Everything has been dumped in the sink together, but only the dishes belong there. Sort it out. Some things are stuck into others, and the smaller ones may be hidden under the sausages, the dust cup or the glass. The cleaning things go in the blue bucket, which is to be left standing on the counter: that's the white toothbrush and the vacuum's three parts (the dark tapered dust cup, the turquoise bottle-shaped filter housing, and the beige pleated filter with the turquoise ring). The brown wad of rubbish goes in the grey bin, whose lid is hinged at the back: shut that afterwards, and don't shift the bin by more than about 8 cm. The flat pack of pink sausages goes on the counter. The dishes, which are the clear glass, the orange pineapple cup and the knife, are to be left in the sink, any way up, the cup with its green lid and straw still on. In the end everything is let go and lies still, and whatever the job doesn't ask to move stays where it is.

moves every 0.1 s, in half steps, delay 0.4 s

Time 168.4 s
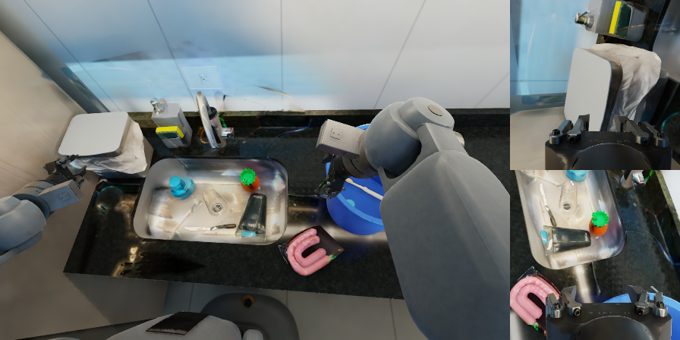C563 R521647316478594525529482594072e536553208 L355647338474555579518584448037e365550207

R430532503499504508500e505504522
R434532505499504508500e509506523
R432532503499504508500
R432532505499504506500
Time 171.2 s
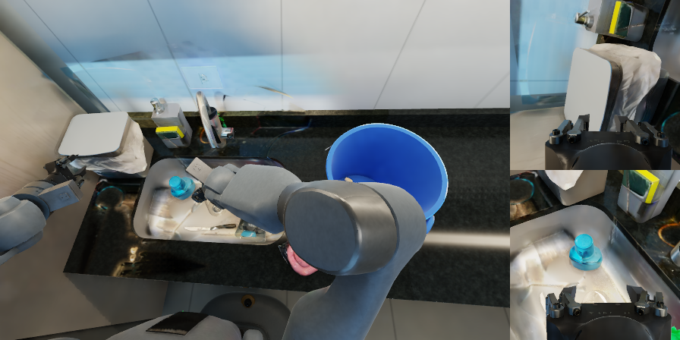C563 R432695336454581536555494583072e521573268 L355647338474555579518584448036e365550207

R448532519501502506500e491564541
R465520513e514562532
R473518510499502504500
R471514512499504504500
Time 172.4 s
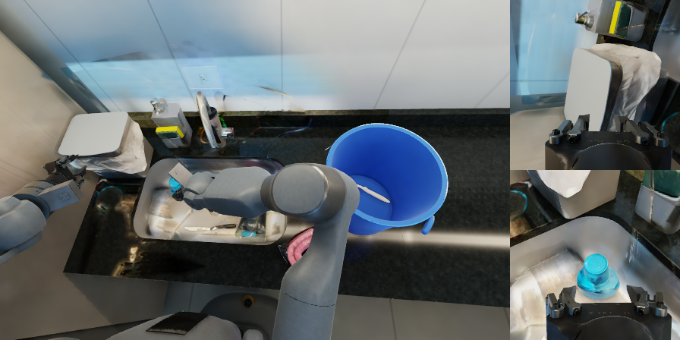C563 R409712344450578538559499581072e517602288 L355647338474555579518584448036e365550207

R493504505500502502500
R496500503
Re508514501
R498498498e510512501
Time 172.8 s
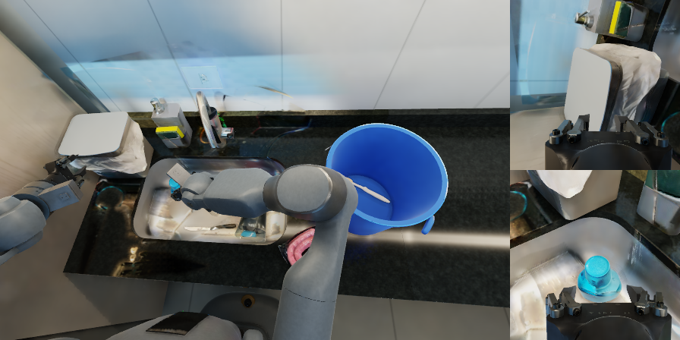C563 R407713345449577538559499581072e518608289 L355647338474555579518584448036e365550207

R502500500
hold
hold
hold
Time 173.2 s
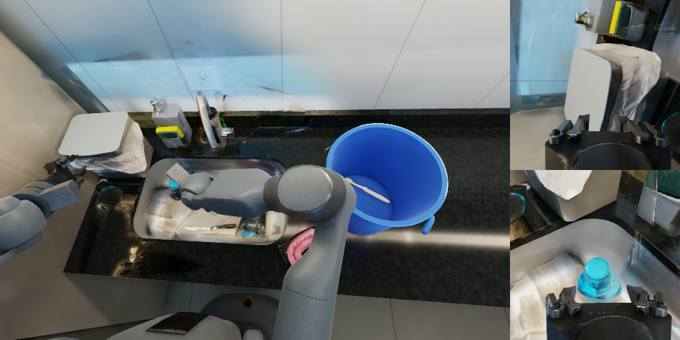C563 R406713345449577539560499580072e518610290 L355647338474555579518584448036e365550207

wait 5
R487518508
R474534518
R465548525e472560518
R464554531e472574518
R462556531
R465546527
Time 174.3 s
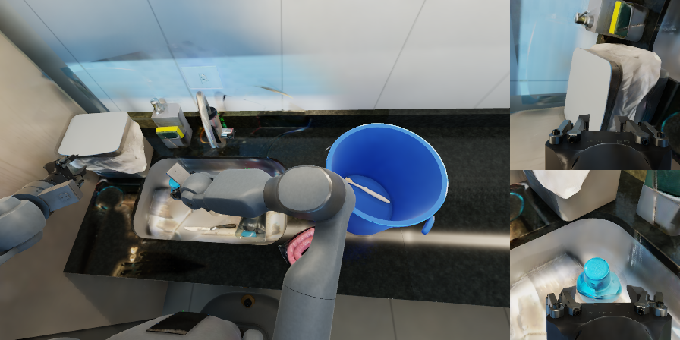C563 R405715346449577539560499580072e518613290 L355647338474555579518584448036e365550207

R471540528e477558507
R481532523e488558504
R484526514
R489510508500500502460
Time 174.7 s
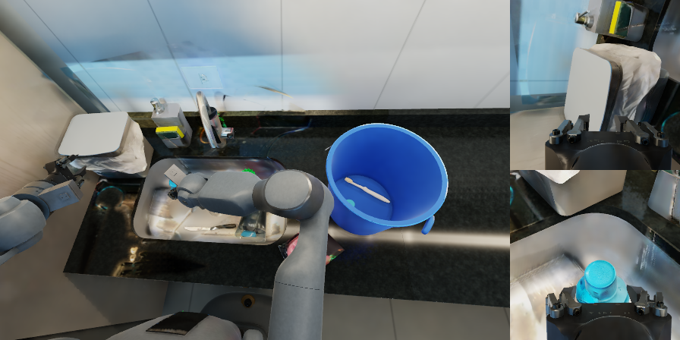C563 R397725351449577538560499580072e511624294 L355647338474555579518584448036e365550207

R494502503500498502460
R496500503500500500460
R501500504502500500460
R498500500502500500460
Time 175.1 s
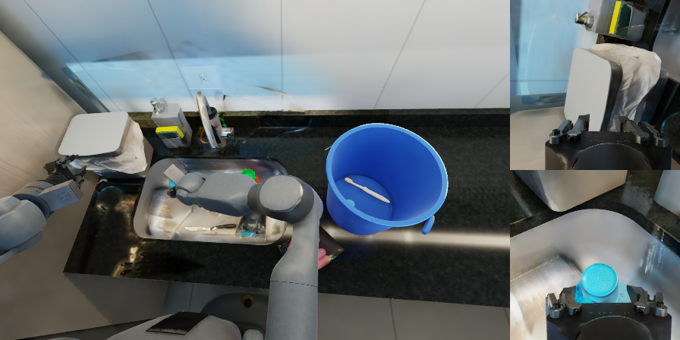C563 R394731355449577539560499580067e508633294 L355647338474555579518584448036e365550207

R498500498500500500460
R501456496
R505414491
R508386487e543450492
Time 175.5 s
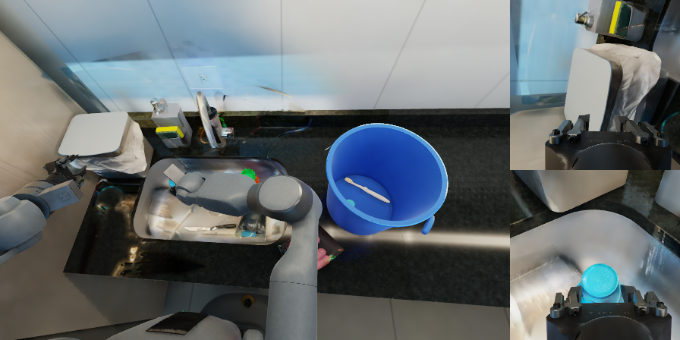C563 R393732355449577539559499580055e508633294 L355647338474555579518584448036e365550207

R515392474e549450488
R518396455
R522390451
R522394451
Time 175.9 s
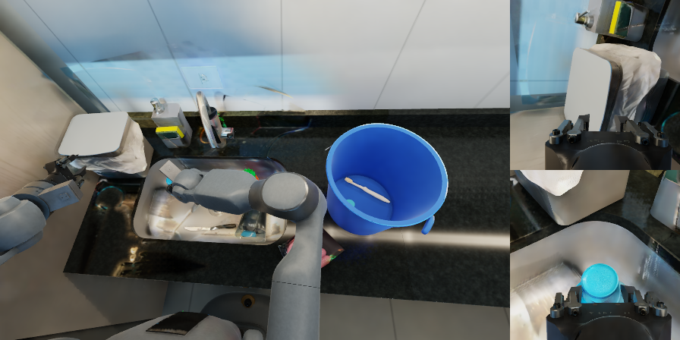C563 R394721354449577539560499580055e511627294 L355647338474555579518584448036e365550207

R520400453e535418471
R514426466e519426473
R512448482
R509480491
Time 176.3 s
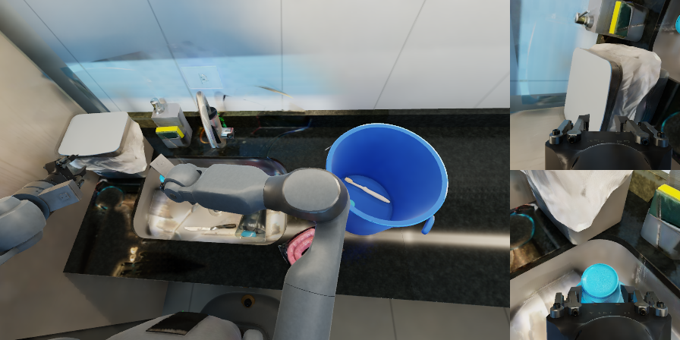C563 R398703347449577539560499580055e519618291 L355647338474555579518584448036e365550207

R506492497
R502496500
R502496502
R500496502
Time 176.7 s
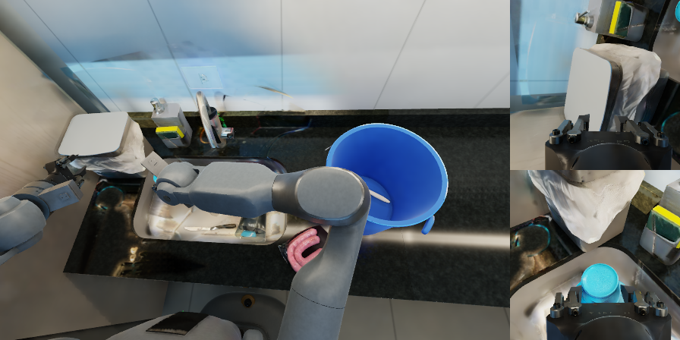C563 R402688340449577538559499580055e524605286 L355647338474555579518584448036e365550207

R500496502
R500496502
hold
hold
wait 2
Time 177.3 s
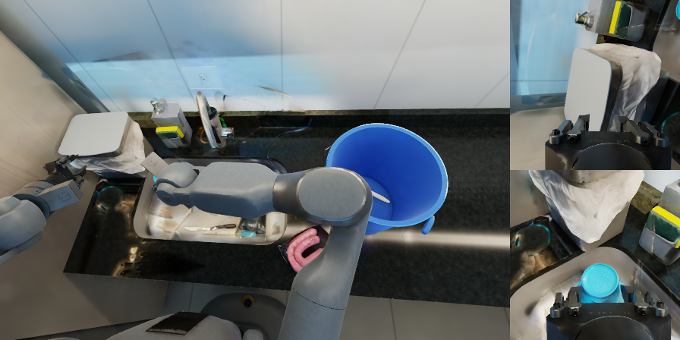C563 R402687339449577539559499580055e525604286 L355647338474555579518584448036e365550207

R533472492499500496490
R568444481501498492490
R576428482503498490490e547414439
R571436475501496490490e534406433
R576438478502496488490
R580440481501500490490
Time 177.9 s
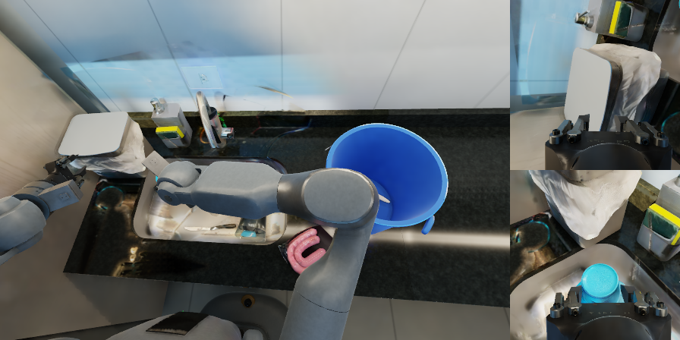C563 R407684338451578538559498580055e528601283 L355647338474555579518584448036e365550207

R574440478501498490490e533434425
R574438478501498490490e510406404
R576436482500500488490
R579438486500500488490
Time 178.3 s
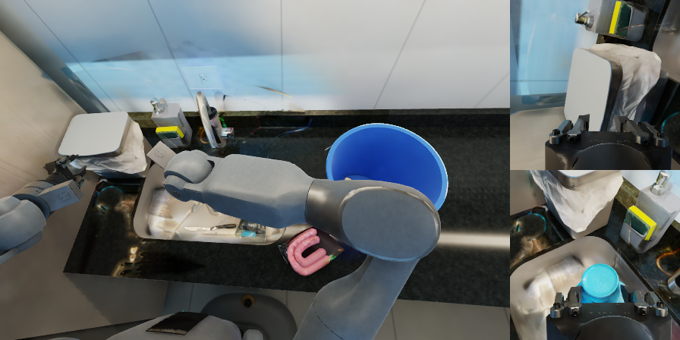C563 R423670334456581538557493582055e537585270 L355647338474555579518584448036e365550207

R575444488503500490490
R573452490503500490490
R569460489501500490490e466442408
R568460493501502490490e461450414
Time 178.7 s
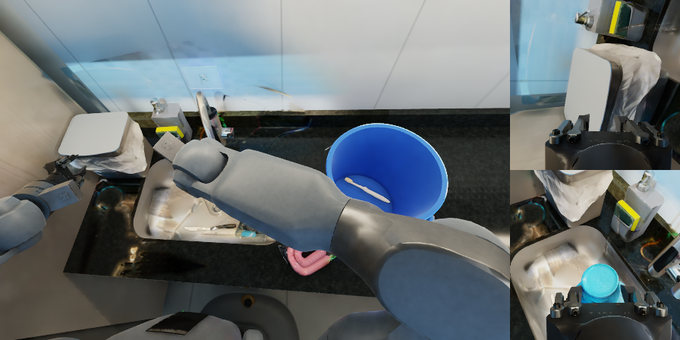C563 R437657329461585536555490583055e540570252 L355647338474555579518584448036e365550207

R568460499501502490490
R568462499501502490490
R566464497501502490490e472476443
R566466499501502490490e471478447
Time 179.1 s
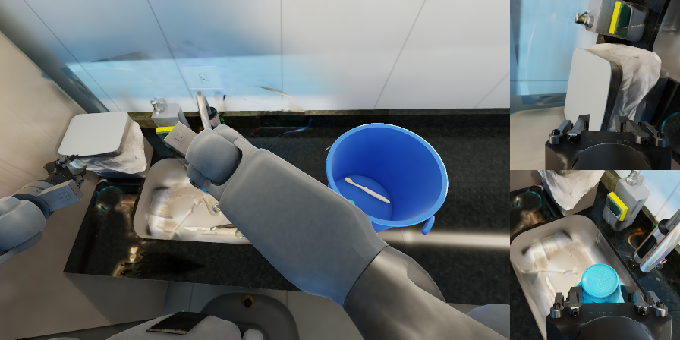C563 R451648325466587536554487583055e535557232 L355647338474555579518584448036e365550207

R567468501501502490490
R571470503501502490490
R571472503499502490490e475488467
R571474505499502490490e463484466
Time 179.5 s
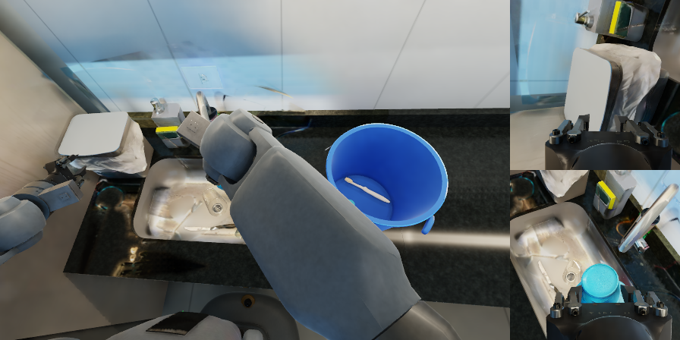C563 R465640324473589535553483583055e531552220 L355647338474555579518584448036e365550207

R573474506501504490490
R573476506499504490490
R571480505499502490490e464488485
R572482509499504490490e452484486
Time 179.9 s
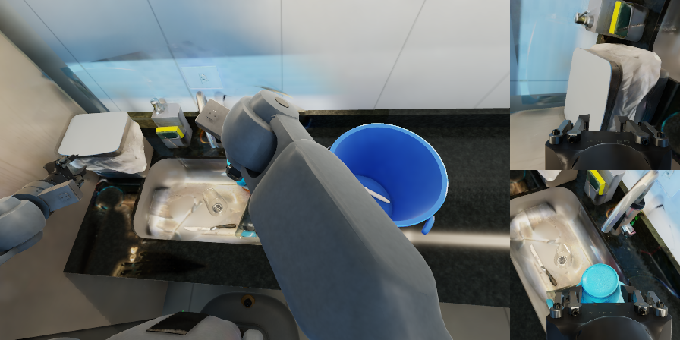C563 R478635323479592534552480583055e528550213 L355647338474555579518584448036e365550207

R578482510498506488490
R576484510498504488490
R574488510498502488490e474494503
R572490511499504490490e473494508
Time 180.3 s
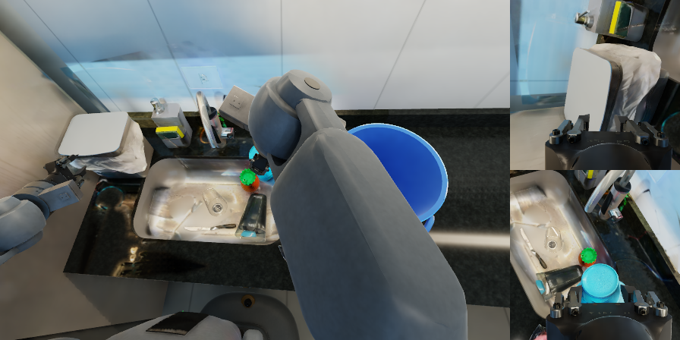C563 R493631324486593534551478583055e524548209 L355647338474555579518584448036e365550207

R576490510498506488490
R576492510498504488490
R574492510496502488490
R574492510496504488490
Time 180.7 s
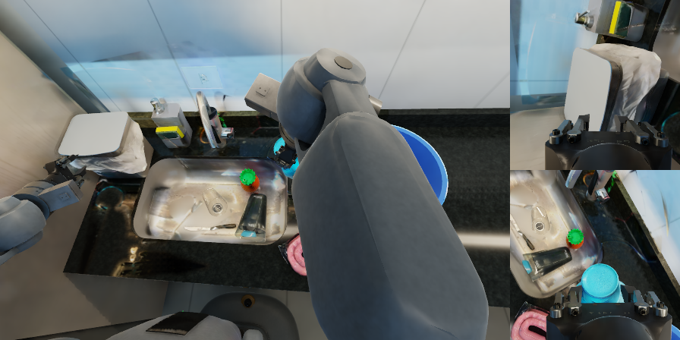C563 R507628325494594533551475582055e519547209 L355647338474555579518584448036e365550207

R574492512499504490490
R574494510499504490490
R574502510497504492490
R572510511
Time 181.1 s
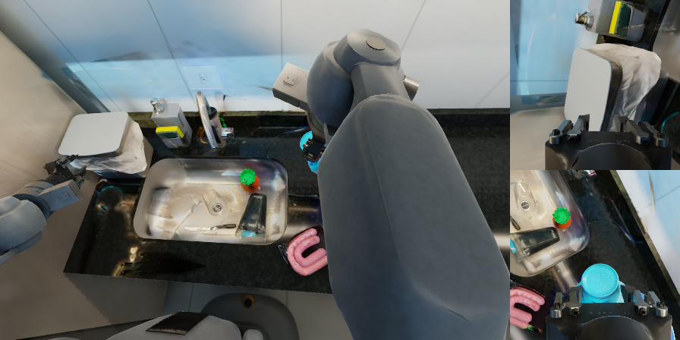C563 R523626327503595531551472582055e518547211 L355647338474555579518584448036e365550207

R568524509499500504490
R564536508499500508490
R551552505500500514490
R539562505501498520490
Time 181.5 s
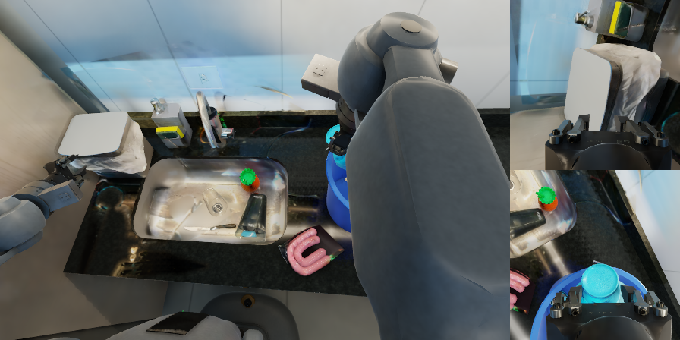C563 R537626329510595530550470581055e520548215 L355647338474555579518584448036e365550207

R526570501501498524490
R518572502501498526490
R510574499499496526490
R508576499500496528490
